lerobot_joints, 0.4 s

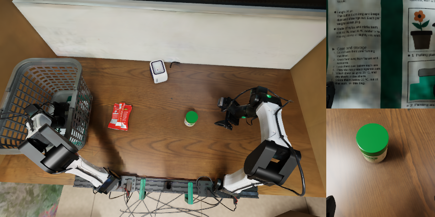R joints -16 102 81 -71 -41 -92, 335 -235 165, 16 62 -76, 97 -24 0, 97. L joints 52 114 76 -40 20 46, 294 538 52, 39 -4 -92, 5 -100 7, 97. Camera 26 36 908, 40 0 -92, 6 -100 2
{"right_j1.pos": -16.3, "right_j2.pos": 102.0, "right_j3.pos": 81.4, "right_j4.pos": -71.3, "right_j5.pos": -40.5, "right_j6.pos": -91.9, "right_grip.pos": 100, "left_j1.pos": 52.1, "left_j2.pos": 114.3, "left_j3.pos": 76.1, "left_j4.pos": -39.5, "left_j5.pos": 20.1, "left_j6.pos": 46.2, "left_grip.pos": 100}

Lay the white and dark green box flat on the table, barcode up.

{"right_j1.pos": -16.3, "right_j2.pos": 102.0, "right_j3.pos": 81.4, "right_j4.pos": -71.3, "right_j5.pos": -40.5, "right_j6.pos": -91.9, "right_grip.pos": 99, "left_j1.pos": 50.6, "left_j2.pos": 115.9, "left_j3.pos": 75.5, "left_j4.pos": -37.4, "left_j5.pos": 20.5, "left_j6.pos": 44.3, "left_grip.pos": 100}
